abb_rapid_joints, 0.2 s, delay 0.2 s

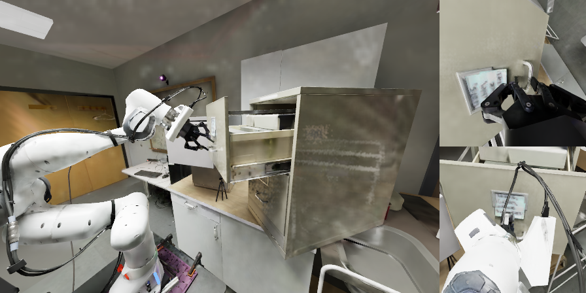R joints -31 -73 4 -149 -7 127 -76, 287 -177 556, 60 -51 -62, -46 41 -79, 37. Camera -182 -539 686, 82 53 -23, 53 -84 -4
MoveAbsJ [-31.1,-73.3,3.5,-148.8,-7.3,126.8,-75.9], vmax, fine, tool0;
g_MoveTo 36.8;

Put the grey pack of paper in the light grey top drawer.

MoveAbsJ [-31.8,-67.5,4.6,-133.1,-6.8,112.7,-76.2], vmax, fine, tool0;
g_MoveTo 37.4;
